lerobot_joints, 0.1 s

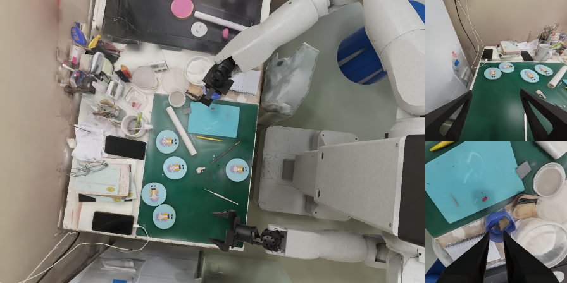R joints -36 -63 62 104 -13 -54 46, 499 -289 70, 11 13 -99, 90 -43 4, 26. L joints -31 3 2 -127 4 25 0, 452 232 152, 95 -2 -32, -2 -100 1, 89. Camera 483 -13 1214, 0 -6 -100, -99 -11 0
{"right_j1.pos": -36.1, "right_j2.pos": -62.8, "right_j3.pos": 61.6, "right_j4.pos": 104.0, "right_j5.pos": -12.8, "right_j6.pos": -54.3, "right_j7.pos": 45.7, "right_grip.pos": 28, "left_j1.pos": -30.6, "left_j2.pos": 2.8, "left_j3.pos": 1.7, "left_j4.pos": -126.7, "left_j5.pos": 4.1, "left_j6.pos": 25.1, "left_j7.pos": 0.1, "left_grip.pos": 99}

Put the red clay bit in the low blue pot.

{"right_j1.pos": -54.3, "right_j2.pos": -64.9, "right_j3.pos": 84.0, "right_j4.pos": 105.0, "right_j5.pos": -36.4, "right_j6.pos": -54.5, "right_j7.pos": 26.7, "right_grip.pos": 30, "left_j1.pos": -30.6, "left_j2.pos": 2.8, "left_j3.pos": 1.7, "left_j4.pos": -126.7, "left_j5.pos": 4.1, "left_j6.pos": 25.1, "left_j7.pos": 0.1, "left_grip.pos": 99}
